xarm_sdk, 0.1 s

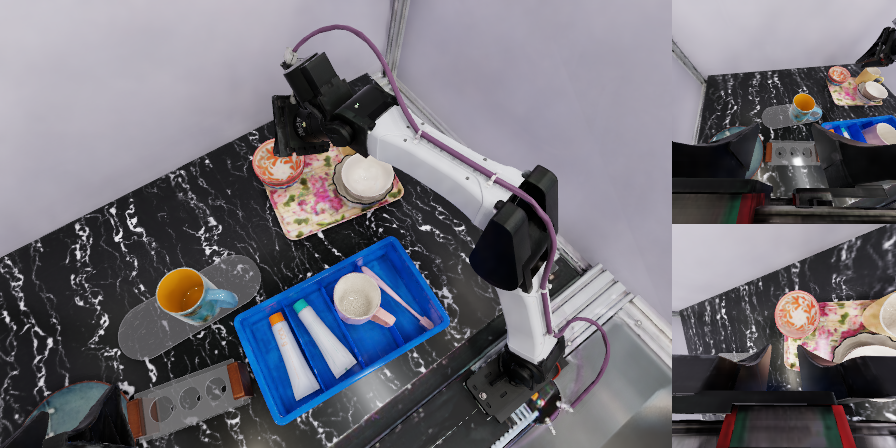R 560 -161 185, 71 17 -69, -14 -92 -37, 41. L 312 268 280, 94 -26 -22, -24 -96 12, 85. Camera 153 2 757, 35 -24 -91, -56 -83 0
right.set_servo_cartesian([560.5, -160.7, 184.8, -151.7, -38.8, -27.2])
right.set_gripper_position(416)
left.set_servo_cartesian([312.1, 267.9, 279.9, 151.7, -75.8, 13.6])
left.set_gripper_position(850)

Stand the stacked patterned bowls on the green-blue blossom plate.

right.set_servo_cartesian([572.8, -197.9, 170.1, -152.0, -35.2, -35.8])
right.set_gripper_position(422)
left.set_servo_cartesian([312.2, 267.9, 280.1, 151.7, -75.8, 13.7])
